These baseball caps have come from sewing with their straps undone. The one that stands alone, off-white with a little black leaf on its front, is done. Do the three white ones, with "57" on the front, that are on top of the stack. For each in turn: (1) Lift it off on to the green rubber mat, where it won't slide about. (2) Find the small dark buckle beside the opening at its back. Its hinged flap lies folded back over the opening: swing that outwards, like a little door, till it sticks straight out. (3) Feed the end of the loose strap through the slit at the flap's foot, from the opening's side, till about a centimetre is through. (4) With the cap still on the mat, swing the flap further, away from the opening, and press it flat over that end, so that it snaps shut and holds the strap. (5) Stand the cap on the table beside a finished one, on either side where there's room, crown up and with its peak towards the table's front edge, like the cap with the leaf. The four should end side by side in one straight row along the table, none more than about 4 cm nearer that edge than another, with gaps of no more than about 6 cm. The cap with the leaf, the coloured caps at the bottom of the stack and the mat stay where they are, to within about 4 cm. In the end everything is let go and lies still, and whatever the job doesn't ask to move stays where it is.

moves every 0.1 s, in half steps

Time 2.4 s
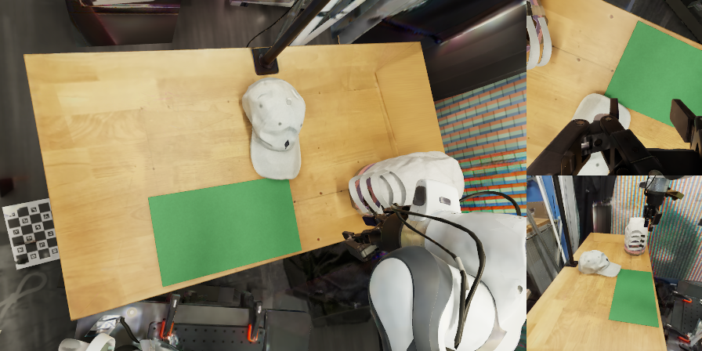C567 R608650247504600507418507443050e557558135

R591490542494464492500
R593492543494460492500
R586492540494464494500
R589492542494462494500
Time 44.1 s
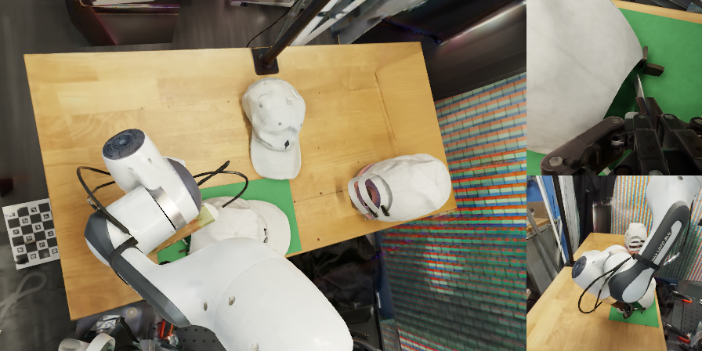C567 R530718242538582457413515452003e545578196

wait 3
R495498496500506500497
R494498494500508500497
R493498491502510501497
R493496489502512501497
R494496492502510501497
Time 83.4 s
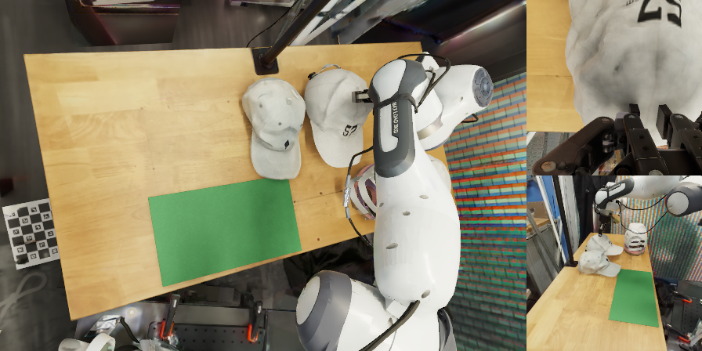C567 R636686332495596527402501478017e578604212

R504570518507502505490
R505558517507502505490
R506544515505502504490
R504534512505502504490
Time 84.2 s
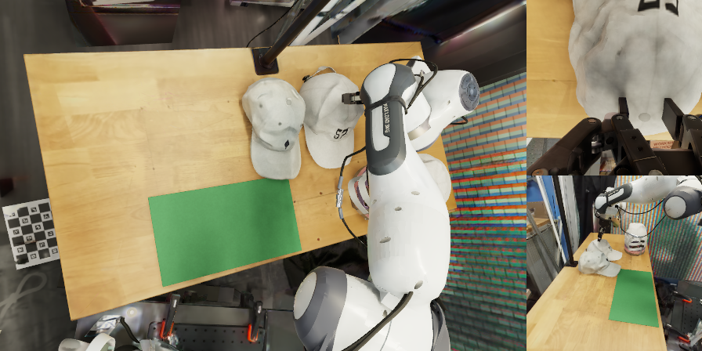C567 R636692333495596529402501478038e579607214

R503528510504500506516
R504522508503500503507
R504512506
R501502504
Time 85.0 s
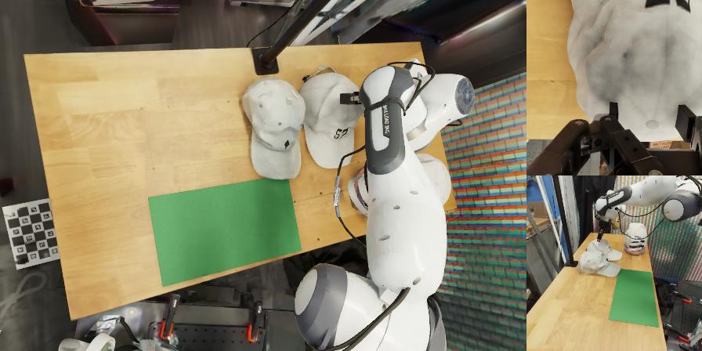C567 R637695335493595531402500479050e580609214

R498500495
R499472489
R500442483
R505420461
R509406437
R506428434
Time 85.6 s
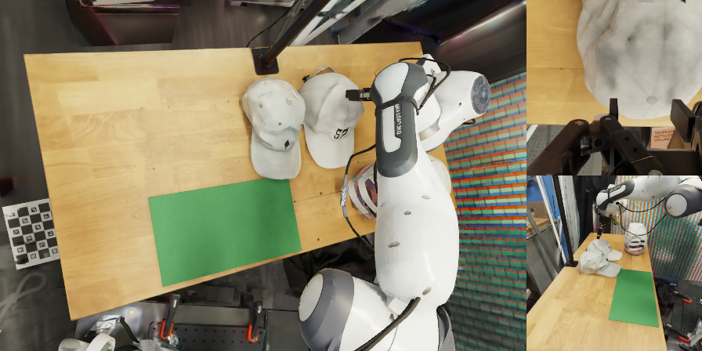C567 R639686334494594533402501479050e580605212

R499458441493500502500
R494484451493500502500
R490502461493500502500
R490506467494498500500
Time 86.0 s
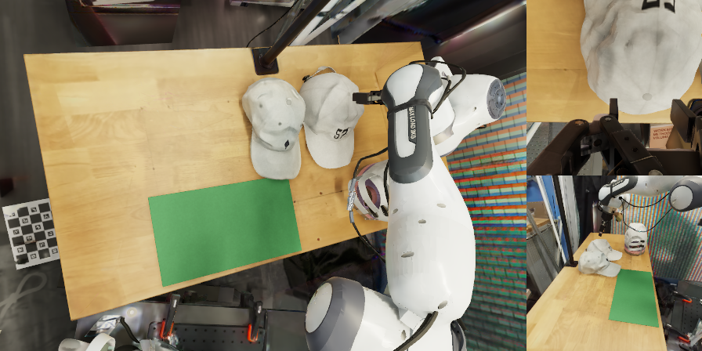C567 R639682331493594533402500479050e579600210

R492502470494498500500
R494498475
R495498479
R499502485
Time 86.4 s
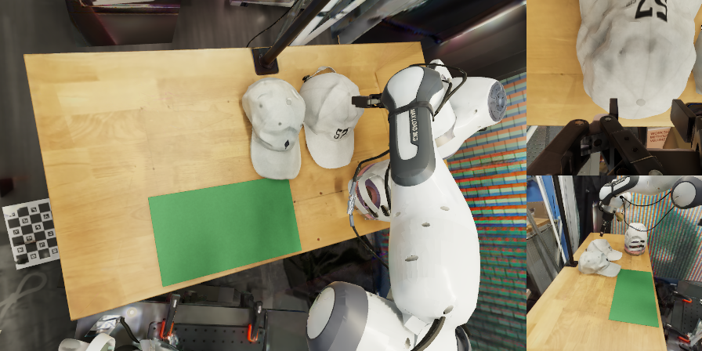C567 R638682329493595532402500478050e579598209

R499504491
R501504496
R502504501
R503502503
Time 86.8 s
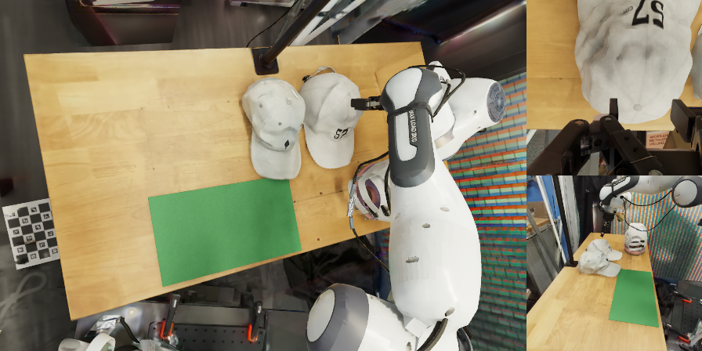C567 R638682327493595530402500478050e578597208

R503500503
R503500503
R502500505
R502500505
R502500505
R502500505
R502500505
R515478488499486497500
R529456472496470494500
R542436457494458492500
R549422449497452490500
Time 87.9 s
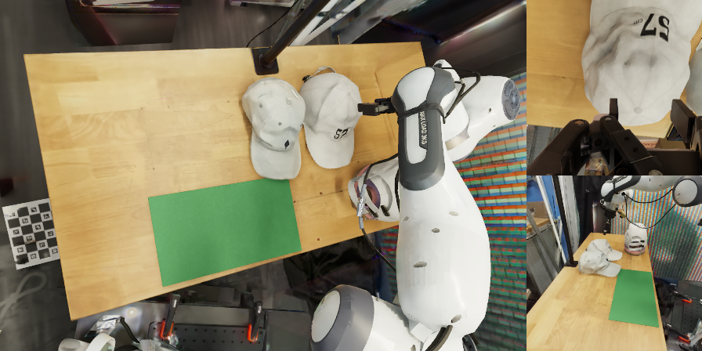C567 R642677323493596526406502465050e580596207

R551418446497450490500
R549420445496448492500
R544430446496448492500
R546438448496446492500
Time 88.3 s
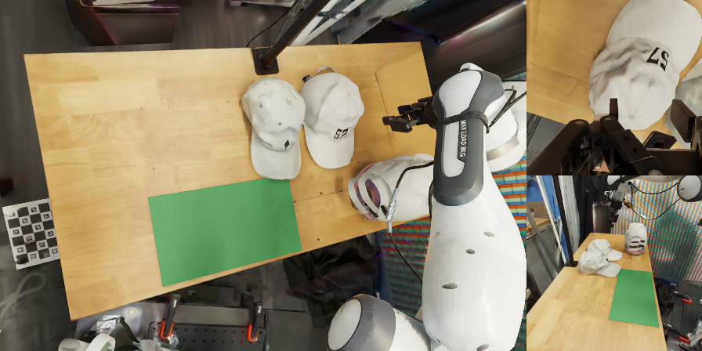C567 R650666314492598520419505442050e583593204

R545450450496446492500
R545456450496446492500
R544466454498446493500
R543472456498446493500
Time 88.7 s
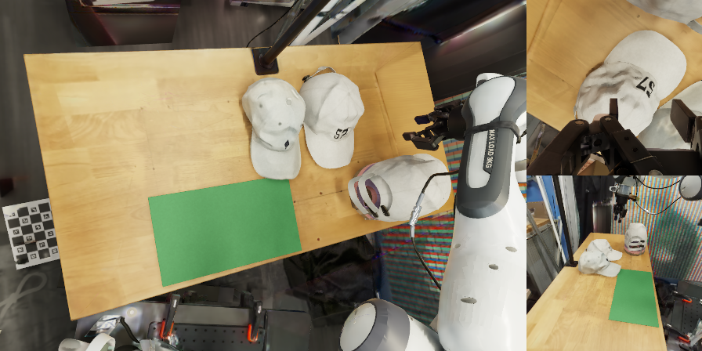C567 R657660305492599514437506423050e587593201

R543478456498446493500
R543482456498446493500
R544488454498446493500
R544492452498446493500
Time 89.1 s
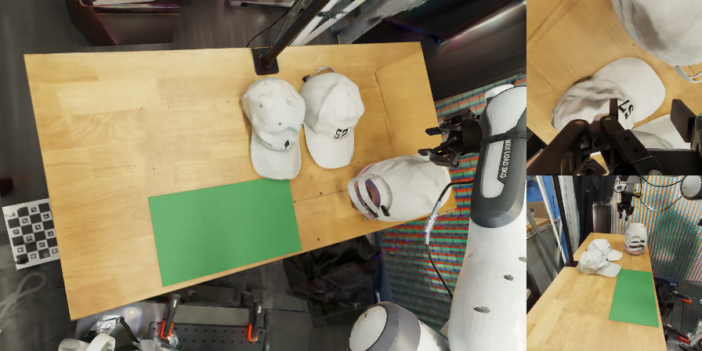C567 R665658296494599509460506409050e590593199

R545494450498446493500
R545494450498446493500
R543494449498446493500
R541494449498444493500
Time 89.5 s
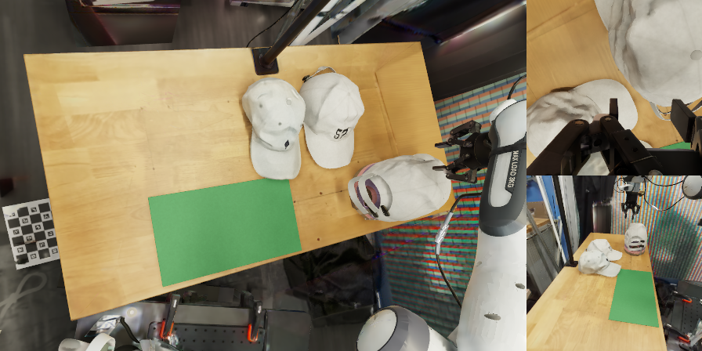C567 R674657287499600504486504401050e592593197

R536496451499448496500
R528498455499454497500
R519498462501460498500
R506500477502472501500
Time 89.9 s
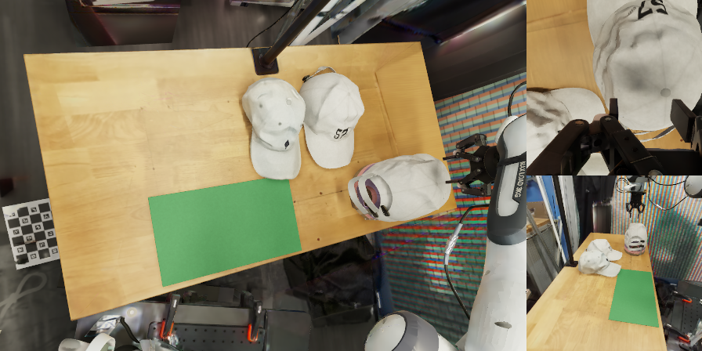C567 R680657280502600500507500400050e594592196

R501500484502476501500
R500500487504480501500
R500500487504480499500
R502500488504482499500
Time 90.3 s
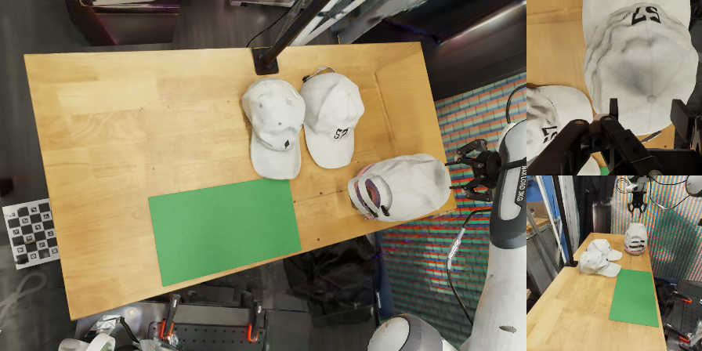C567 R682657277503600499516498401050e594591194

R503500491504482499500e505478472
R503502492506484500500e508478471
R503502492506484500500
R501502496508486501500
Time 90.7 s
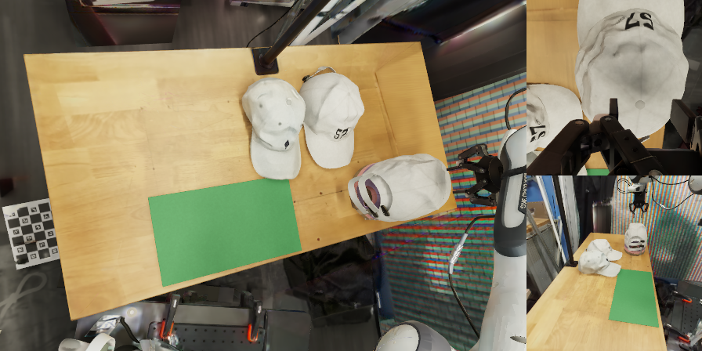C567 R684657274504600498523497403050e595590193

R496500501508490501500
R491500507508494503500
R489500509506496502500
R489500509506496502500
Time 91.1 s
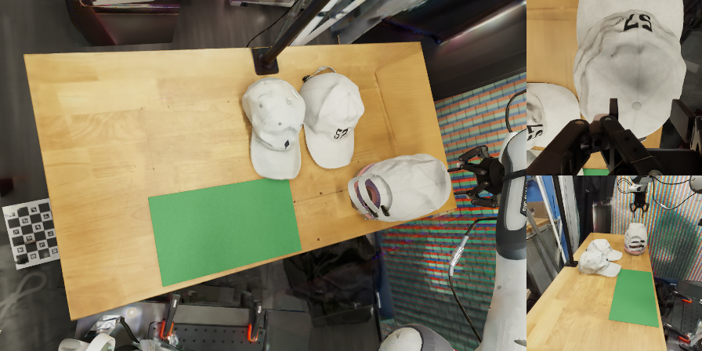C567 R684657274504600498525497403050e595589192

R491500507506496502500
R494500504506496500500
hold
hold
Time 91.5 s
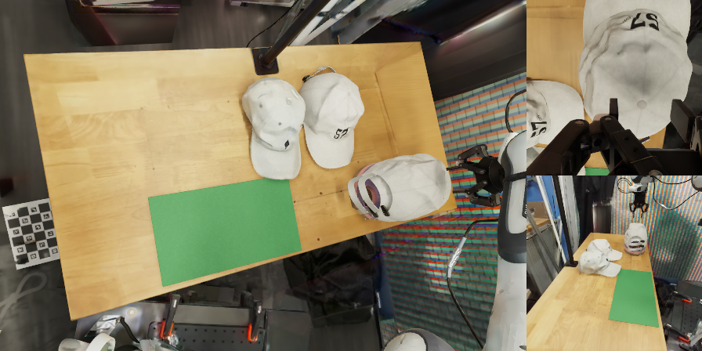C567 R684657275503600501526500403050e595588191

hold
hold
hold
hold
